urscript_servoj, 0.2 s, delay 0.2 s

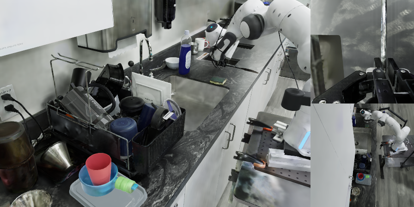R joints -41 70 -17 -61 -29 145 -12, 463 -711 187, -18 -59 -79, 14 78 -61, 9. Camera 159 918 776, 39 -78 -49, -89 -45 1
servoj([-0.7148, 1.2240, -0.3044, -1.0589, -0.5144, 2.5286, -0.2014])
rq_move(227)

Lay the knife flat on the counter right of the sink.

servoj([-0.7244, 1.2816, -0.2863, -0.9315, -0.4933, 2.4629, -0.2531])
rq_move(255)
